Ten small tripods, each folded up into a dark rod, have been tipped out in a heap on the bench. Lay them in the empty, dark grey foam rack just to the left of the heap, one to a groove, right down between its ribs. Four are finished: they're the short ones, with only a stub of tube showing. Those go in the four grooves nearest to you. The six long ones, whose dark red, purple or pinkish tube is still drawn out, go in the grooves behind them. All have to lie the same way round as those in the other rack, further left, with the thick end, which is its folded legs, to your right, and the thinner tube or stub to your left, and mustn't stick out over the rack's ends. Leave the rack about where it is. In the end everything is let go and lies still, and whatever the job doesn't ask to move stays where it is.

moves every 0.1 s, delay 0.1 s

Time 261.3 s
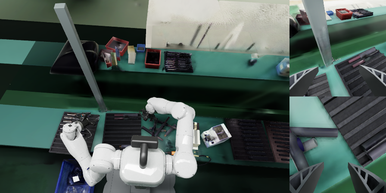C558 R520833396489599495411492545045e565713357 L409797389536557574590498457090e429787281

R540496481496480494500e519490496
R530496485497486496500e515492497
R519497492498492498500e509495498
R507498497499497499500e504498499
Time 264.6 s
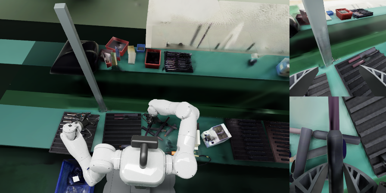C558 R522829389495600492411499545026e568711356 L409797389536557574590498457090e429787281

R489490501
hold
hold
hold
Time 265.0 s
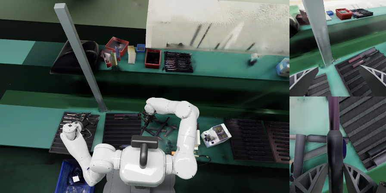C558 R517825390494600494413498550026e566709356 L409797389536557574590498457090e429787281

R495500502500502500490e497501501
R484504508501509502490e491507502
R469509515503518504490e483514504
R458513519503525505490e475521504
R450515519502530506490e468526503
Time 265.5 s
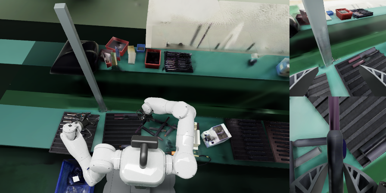C558 R510827395490599497425494566026e562712357 L409797389536557574590498457090e429787281

R447517516501533505490e465529501
R448517509498534504490e463531498
R451516501496534503490e464531495
R457514495495531502490e467528492
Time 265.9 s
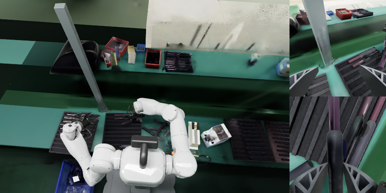C558 R490834400485599503466492594026e549723357 L409797389536557574590498457090e429787281

R463511488493526501490e472523491
R473508487494519500490e478517492
R482504491496511501490e487510495
R492501497499504501490e495504498
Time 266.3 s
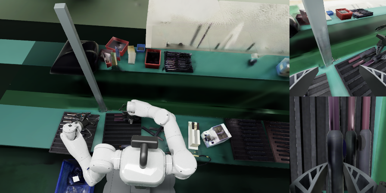C558 R478838396485599500499500600026e538732355 L409797389536557574590498457090e429787281

R498500501
hold
hold
hold
